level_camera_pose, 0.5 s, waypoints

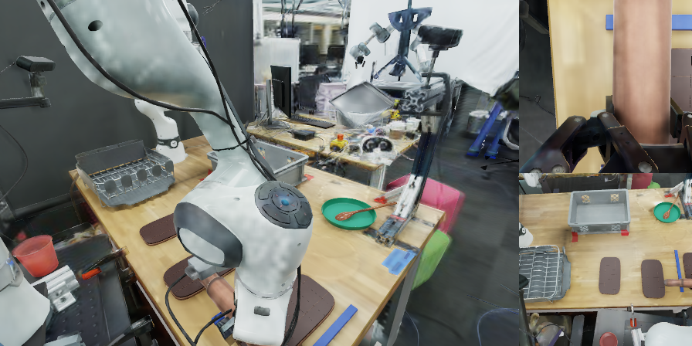R -43 482 319, -18 96 21, 77 1 64, 50. Camera 546, -2 43 90, 100 5 0
R489620330482596521577501564050

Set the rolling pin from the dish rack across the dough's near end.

R489627330482596521577500564010
